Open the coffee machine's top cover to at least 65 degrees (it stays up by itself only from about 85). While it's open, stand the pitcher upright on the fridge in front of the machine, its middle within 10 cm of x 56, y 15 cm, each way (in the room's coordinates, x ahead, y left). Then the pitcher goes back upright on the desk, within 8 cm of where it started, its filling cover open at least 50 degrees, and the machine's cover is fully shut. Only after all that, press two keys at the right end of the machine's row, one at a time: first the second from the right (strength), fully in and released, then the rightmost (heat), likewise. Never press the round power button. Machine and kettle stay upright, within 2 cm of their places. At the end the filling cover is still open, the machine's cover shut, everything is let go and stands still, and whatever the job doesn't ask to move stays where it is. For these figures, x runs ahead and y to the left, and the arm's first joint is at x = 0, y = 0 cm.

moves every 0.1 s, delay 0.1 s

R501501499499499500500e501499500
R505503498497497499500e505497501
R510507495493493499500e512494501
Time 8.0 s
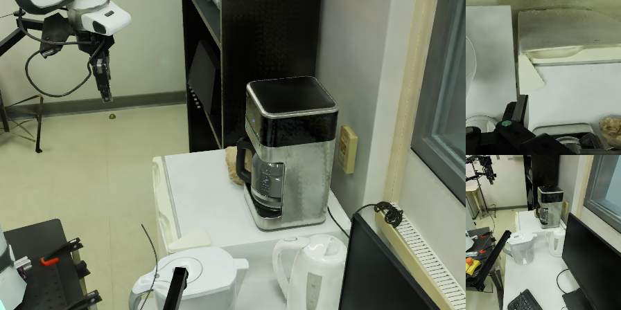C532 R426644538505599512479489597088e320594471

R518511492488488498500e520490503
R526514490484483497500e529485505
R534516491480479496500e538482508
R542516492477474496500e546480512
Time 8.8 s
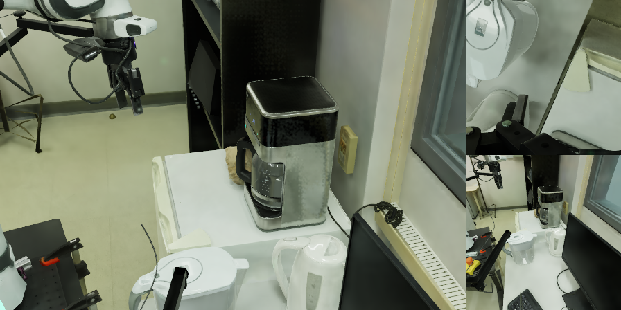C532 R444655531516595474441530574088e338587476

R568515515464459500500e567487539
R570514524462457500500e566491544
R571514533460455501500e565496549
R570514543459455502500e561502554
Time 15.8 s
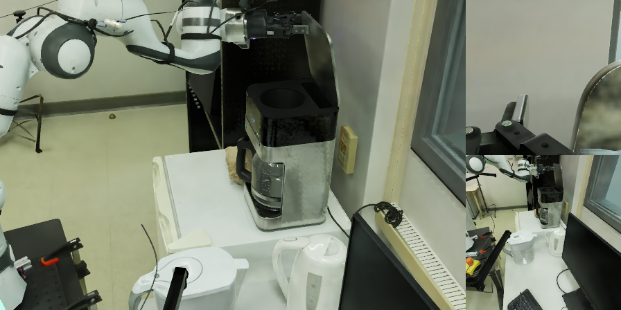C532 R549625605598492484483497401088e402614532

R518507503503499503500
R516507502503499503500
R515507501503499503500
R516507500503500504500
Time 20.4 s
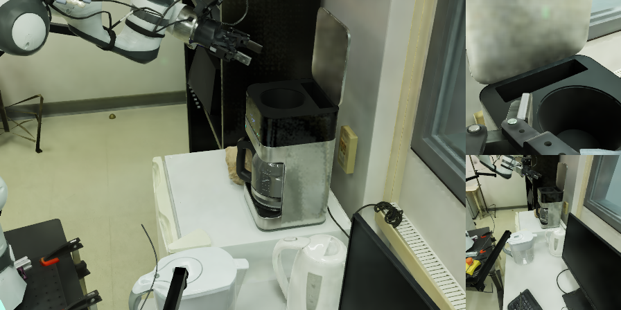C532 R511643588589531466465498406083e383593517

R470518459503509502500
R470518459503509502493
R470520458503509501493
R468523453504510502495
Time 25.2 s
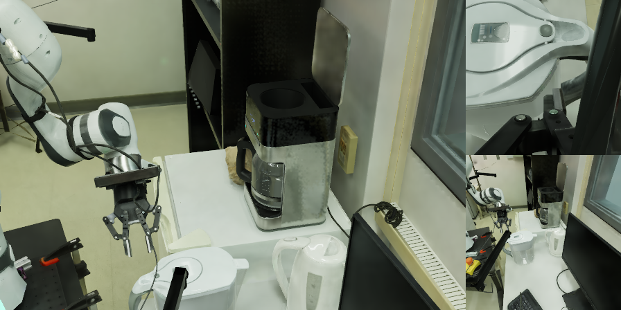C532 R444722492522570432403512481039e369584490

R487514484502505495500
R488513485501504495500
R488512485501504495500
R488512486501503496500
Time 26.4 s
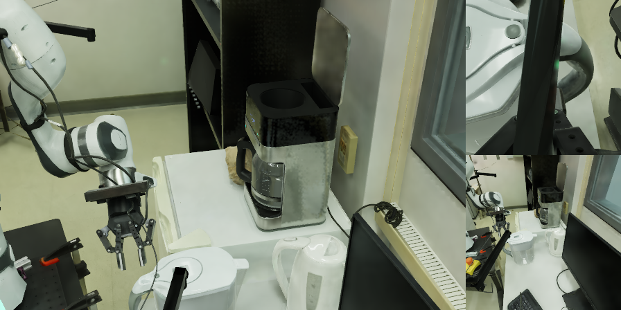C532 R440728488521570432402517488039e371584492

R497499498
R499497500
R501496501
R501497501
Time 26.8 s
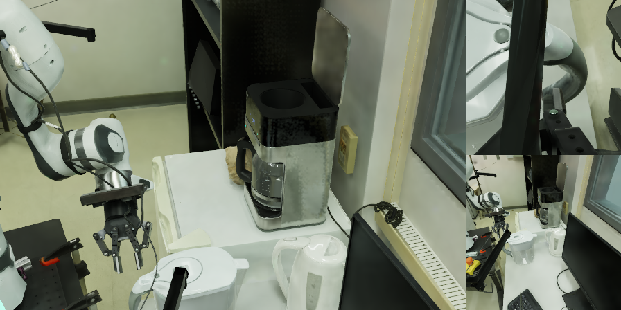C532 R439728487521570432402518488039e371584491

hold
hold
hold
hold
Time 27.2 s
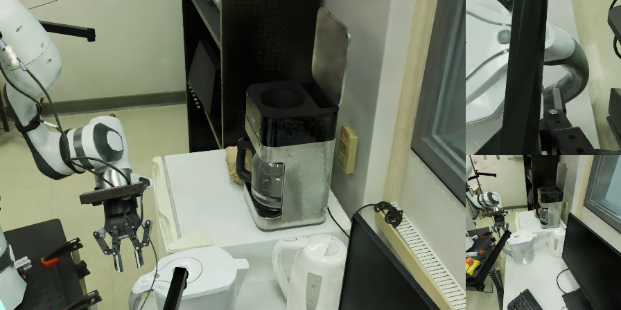C532 R439728487522571433402519488039e370584490

hold
R503512491499498501500
R506523483499496501500
R508534476499495501500
R507539475500496501500
R505533482
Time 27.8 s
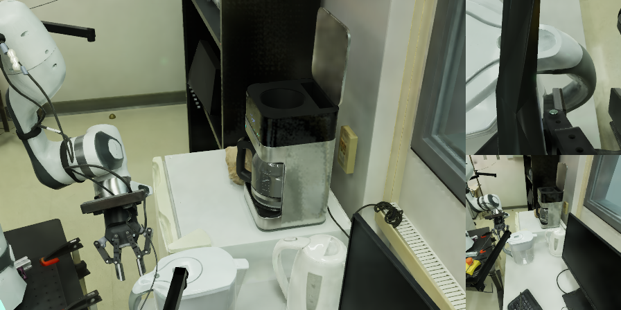C532 R441732482525570433403519483039e373585491

R505529485
R507525488
R510522489500500499500
R510517492
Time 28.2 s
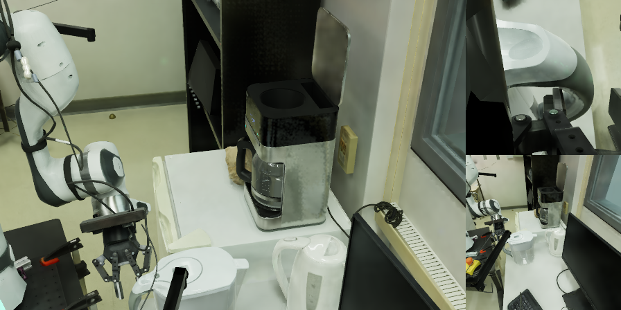C532 R441739477526571434403517481039e380587494

R509516492
R508514494
R508514494
R508514494
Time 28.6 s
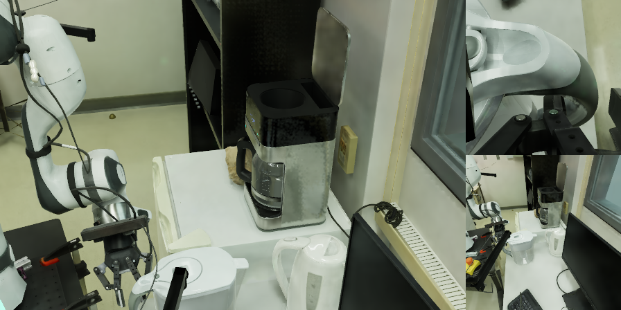C532 R441742474526570434403517480039e384588496

R508513493
R508513493
R507512495
R507510497
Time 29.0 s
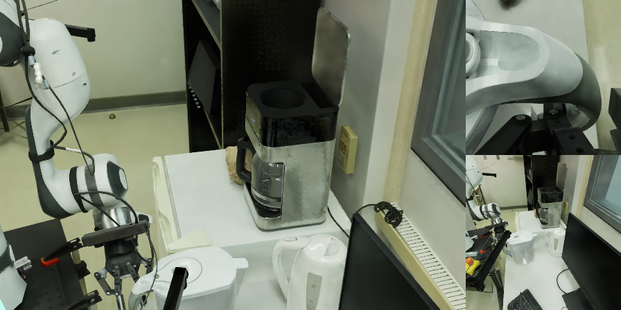C532 R442744472526570434404517480039e387589497

R506509498
R506507500
R506507500
R506506500
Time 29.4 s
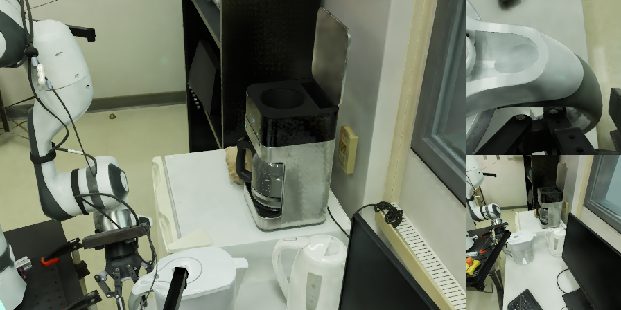C532 R442745472526570434403517480039e388590497

R506506500
R505505500
R504504500
R502503501
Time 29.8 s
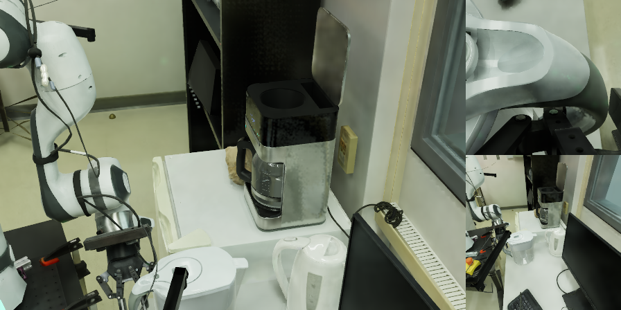C532 R443746471526570434403518481039e389590498

R502501501
R503499501
R503498501
R502498501
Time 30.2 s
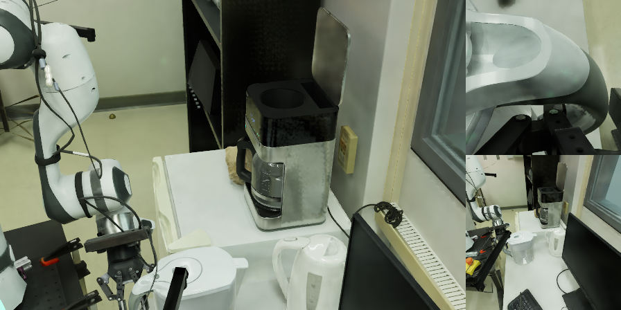C532 R443747471525570434403518482039e390591499

R502498501
R501498501
R501498501
R501498501
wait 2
R500498500500499500461
R500498500500499500461
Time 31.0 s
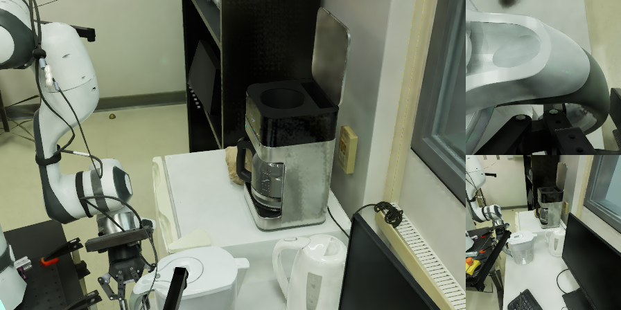C532 R444747472526570434403518482038e390591499

R500498500500500500464
R499499500500500500473
R499498500500500500477
R499498500500500500477
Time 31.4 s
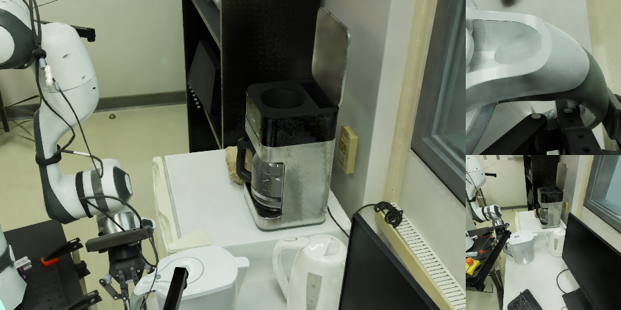C532 R444747472526570434403518481023e390591499

R499498500500500500477
R499498500
R499498500
R499498500
R499498500
R499489498499501500490
R499480497
R499472496498502500490
R499465493498503499490
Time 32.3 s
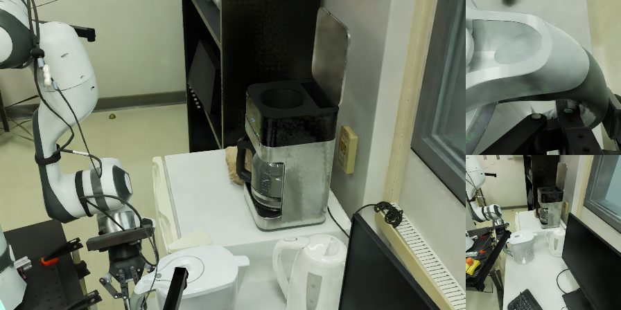C532 R444746472526571434403516480023e389590498

R499469493498503498490
R499476493498503498490
R498483494498503498490
R498489494498503499490
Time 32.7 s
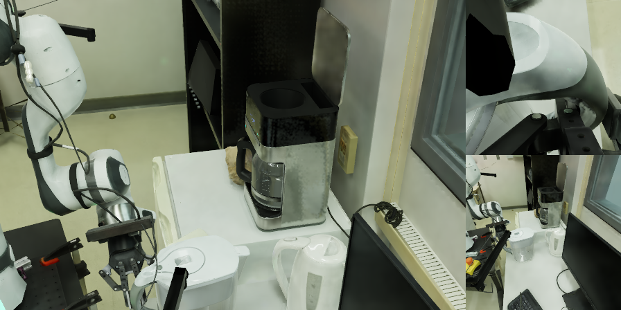C532 R444740472526570434403516480023e383587494

R498491494498503499490
R499492495498503498490
R501493496499502498490
R501494498
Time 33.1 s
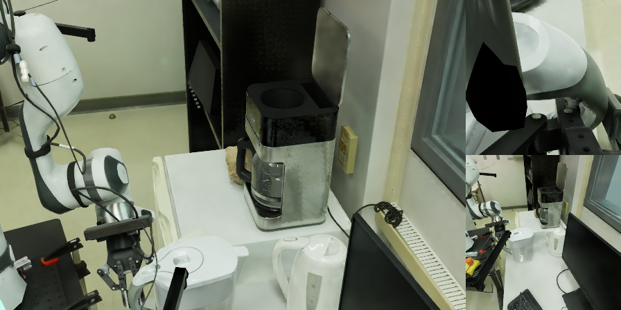C532 R443738471525569432403516481023e382587493

R501496500
hold
hold
hold
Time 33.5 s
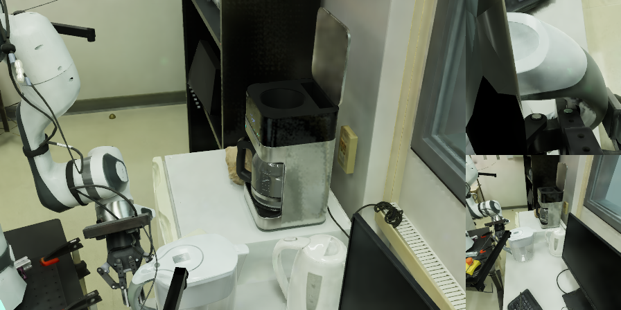C532 R444737470525569432403518482023e380586492

hold
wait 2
R507481504499499500490
R513460507499497500490
R520441511499496499490
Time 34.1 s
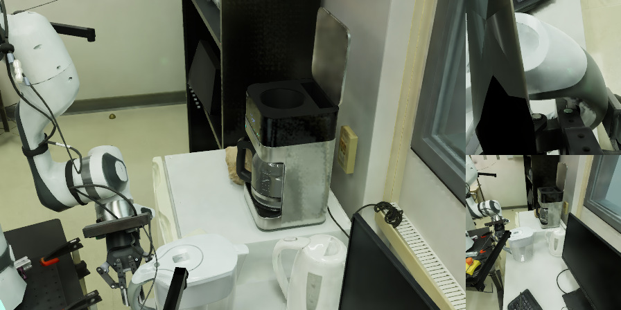C532 R444736470525569432403516482023e378586491

R525429515500494497490
R525426520501492496490
R523428524501491496490
R519444533501488497490
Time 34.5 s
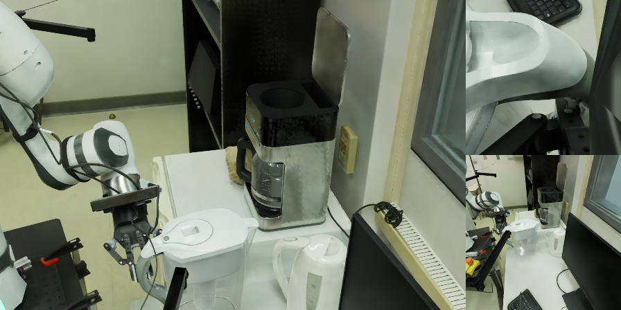C532 R450718473528568432404516477023e364584482

R516459542501485497490
R514474542500486498490
R512485546499485499490
R511492549499484499490
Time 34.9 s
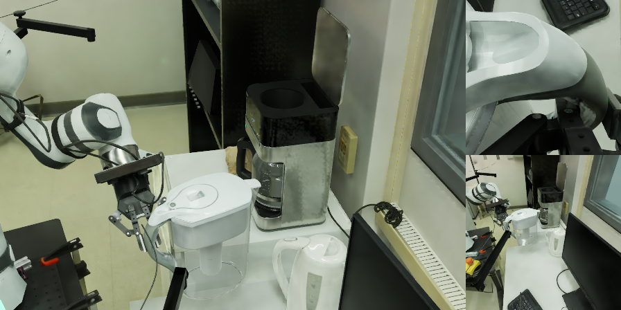C532 R454706484538568438408519465023e353584475

R513495553499482499490
R513497545500486499490
R515498548501485499490
R517499552501484499490
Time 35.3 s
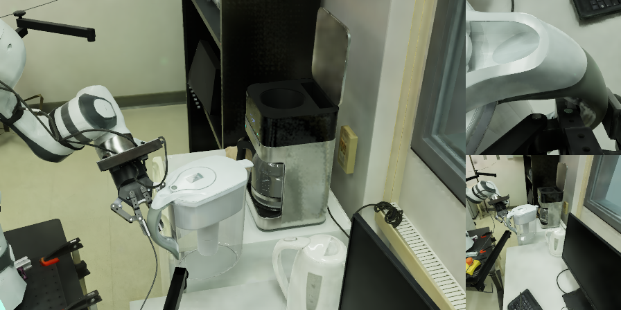C532 R454705495546568442414518453023e353584475

R519499558501482499490
R519499552501484498490
R521499554501483498490
R523499556501482498490
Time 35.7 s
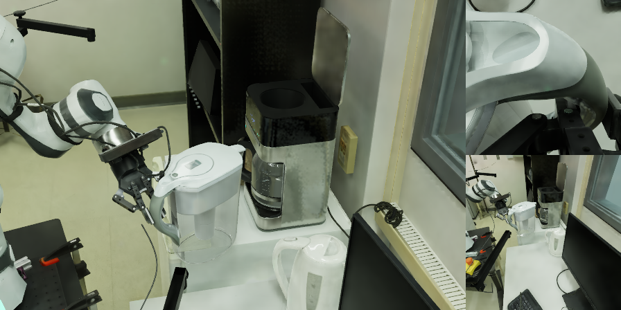C532 R455705506552568449420517442023e354584477

R524499561501480498490
R522499554501484498490
R521500556500483498490
R521500559500482498490
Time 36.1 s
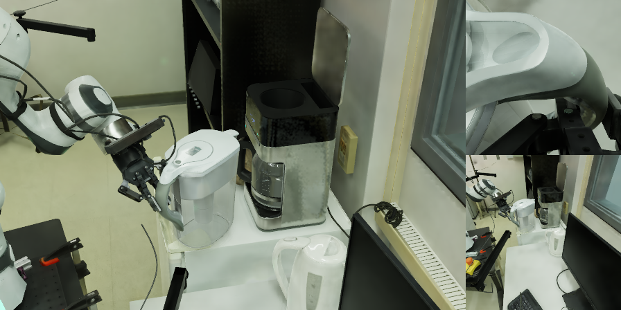C532 R457705516558568456428518433023e356583479

R521501565501480498490
R519502557501483499490
R518503558501483499490
R517505556501483499490
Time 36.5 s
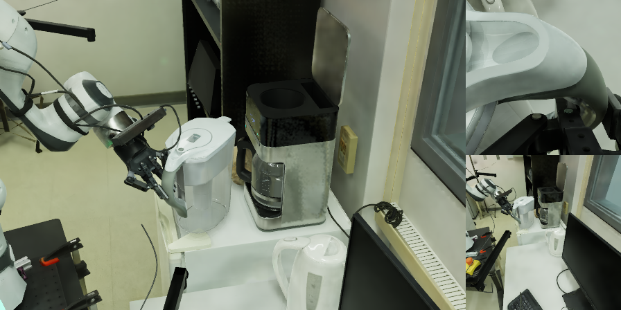C532 R459704528564568464439518423022e359583483

R517506556502484499490
R515506549502486500490
R513512541502489500490
R512516535502491500490
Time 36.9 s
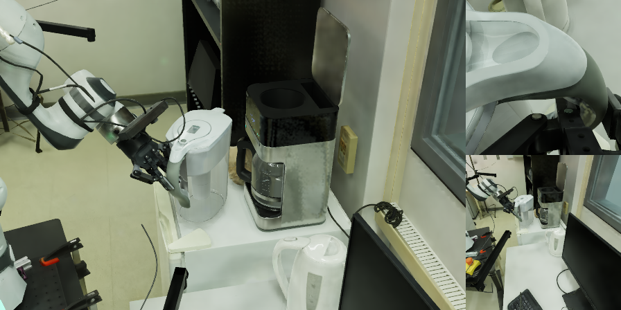C532 R461705538569567472448518416022e362583487

R510518531502492500490
R509519527503494500490
R508519525503495499490
R508518523504496499490
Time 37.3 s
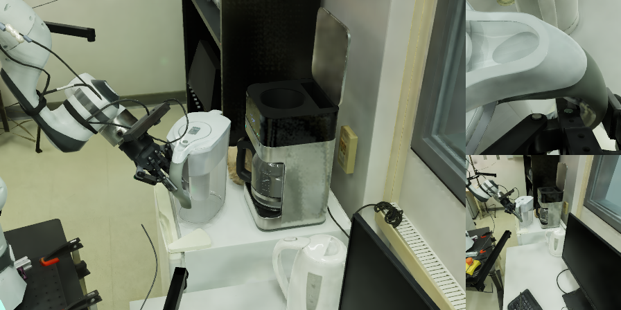C532 R462708540569567473452515414022e365583490

R507517523504497499490
R506517523505497500490
R506516522505497500490
R506513522505497499490
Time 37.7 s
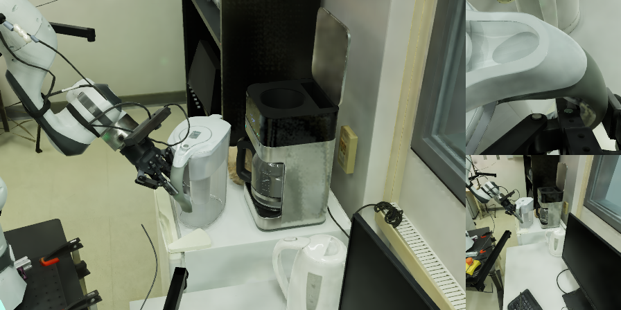C532 R463711540569567473452515413022e367584493

R506511521505497499490
R506509521505497499490
R505508521505497500490
R505507521505497500490
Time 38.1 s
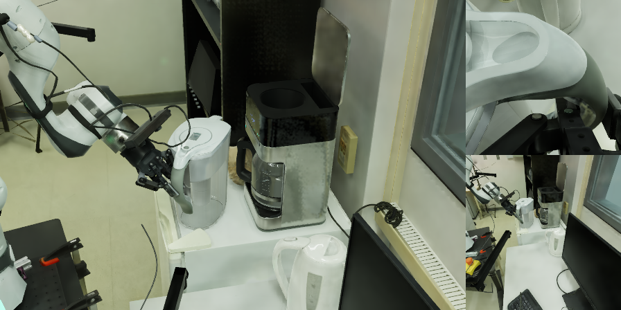C532 R463712541570566474452516413022e368584494

R505507521505497500490
R504507517504498500490
R503506511
R502504505
